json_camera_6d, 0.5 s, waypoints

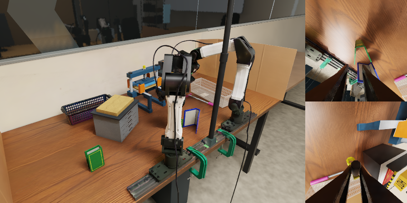R 187 -104 1233, -21 65 73, -57 -69 45, 18. L 125 43 972, 1 88 47, 12 -47 87, 33. Camera 646, -1 -88 -47
{"right": {"position": [0.187, -0.104, 1.233], "rotation": [-0.791, 0.323, -0.520, -0.574, -0.688, 0.445], "gripper": 0.018}, "left": {"position": [0.125, 0.043, 0.972], "rotation": [-0.992, -0.048, 0.115, 0.124, -0.469, 0.875], "gripper": 0.033}}

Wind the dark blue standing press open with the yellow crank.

{"right": {"position": [0.151, -0.162, 1.190], "rotation": [-0.870, -0.150, -0.470, -0.162, -0.813, 0.559], "gripper": 0.000}, "left": {"position": [0.125, 0.043, 0.972], "rotation": [-0.992, -0.048, 0.115, 0.124, -0.468, 0.875], "gripper": 0.032}}
